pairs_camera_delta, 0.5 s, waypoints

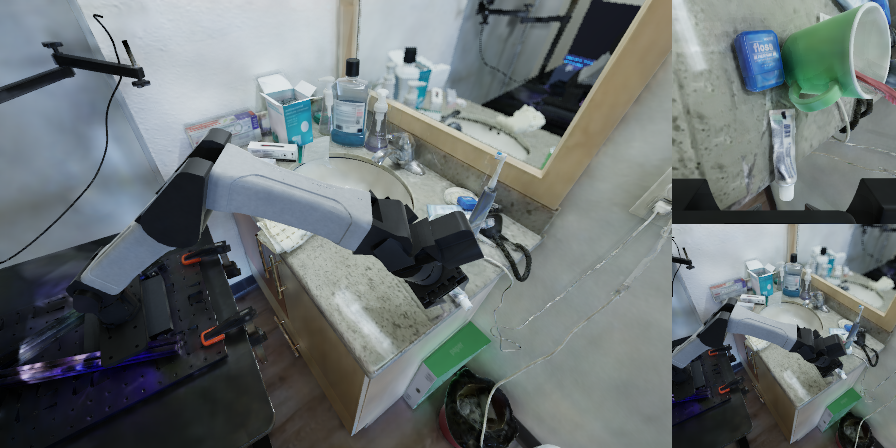R 213 128 534, 52 26 82, 73 -63 -26, 37. Camera 518, 1 -71 -70

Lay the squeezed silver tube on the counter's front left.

position x=+40 y=+28 z=+26 rotation rx=-0.9 ry=+2.0 rz=+0.9
